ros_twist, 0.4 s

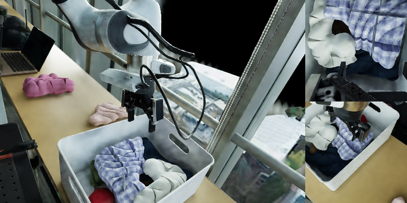R 611 -57 198, 4 -24 -97, -14 96 -24, 88. Camera 293 -411 554, 61 63 -48, 78 -58 22

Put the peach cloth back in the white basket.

twist: {linear: {x: 0.027, y: 0.143, z: 0.000}, angular: {x: 0.11, y: 0.01, z: -0.04}}
gripper: {position: 0.088}
